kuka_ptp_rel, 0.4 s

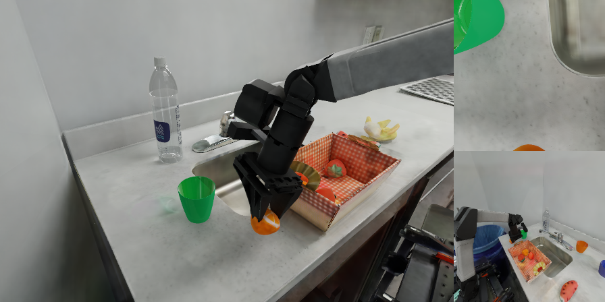R joints 24 109 85 -52 -10 34, 322 205 73, 16 26 -95, -11 -95 -28, 40. Camera 87 469 418, 69 -51 -50, -59 -81 1

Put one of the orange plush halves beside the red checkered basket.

PTP_REL {A1 0.75, A2 1.44, A3 -2.15, A4 3.78, A5 0.26, A6 0.88}
GRIP(33.6)
